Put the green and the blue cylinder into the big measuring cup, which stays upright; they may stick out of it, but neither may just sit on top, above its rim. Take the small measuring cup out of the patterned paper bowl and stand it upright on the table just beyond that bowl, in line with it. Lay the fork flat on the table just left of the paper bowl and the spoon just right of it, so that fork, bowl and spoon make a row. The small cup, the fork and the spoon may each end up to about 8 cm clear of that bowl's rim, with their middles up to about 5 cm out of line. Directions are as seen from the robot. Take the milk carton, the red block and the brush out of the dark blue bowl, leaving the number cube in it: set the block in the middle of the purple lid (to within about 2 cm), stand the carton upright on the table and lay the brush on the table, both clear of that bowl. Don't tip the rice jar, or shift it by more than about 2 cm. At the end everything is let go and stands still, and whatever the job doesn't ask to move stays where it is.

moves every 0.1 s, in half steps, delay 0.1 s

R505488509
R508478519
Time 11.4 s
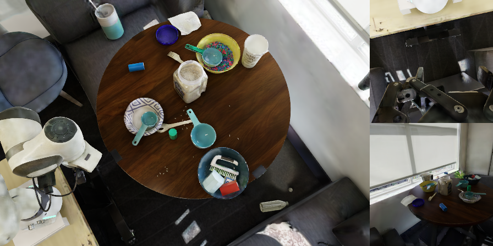C573 R402737283474596488464502593088e319638234

R525470553500502498500
R537464586500504496500
R553470628501506494500
R566480658503508494500
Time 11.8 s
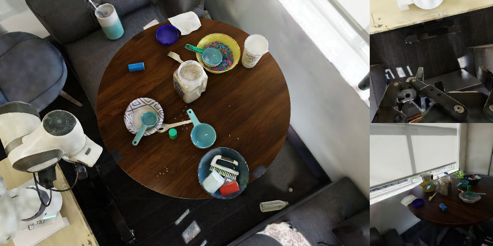C573 R407733294479597489465503593088e325635238

R576490677503510494494
R581498684503512494494
R583500686505512492493
R585502688505514492500
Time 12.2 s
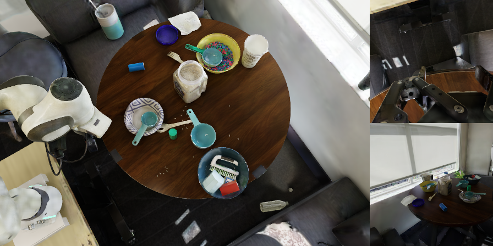C573 R416732315485598491468504595082e337632247

R583500688507514493494
R583498688507514491500
R585498686505514488494
R589498682503514488500
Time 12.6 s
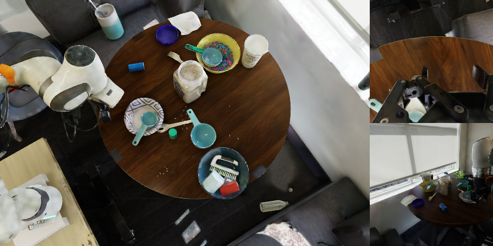C573 R427732341490599496474501597074e353631260

R591498681503512488495
R591498681503512488500
R587500668503510490500
R582500656503510492500
